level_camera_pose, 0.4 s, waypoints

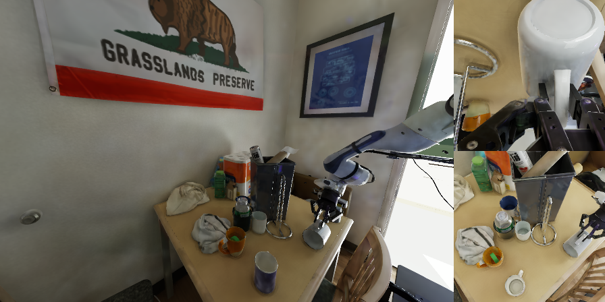R 451 472 598, -54 72 -42, 60 -1 -80, 26. Camera 571, 0 21 98, 100 -2 0
R613618400446572458560499420026

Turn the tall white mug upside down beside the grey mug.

R611618398436556447564500423027
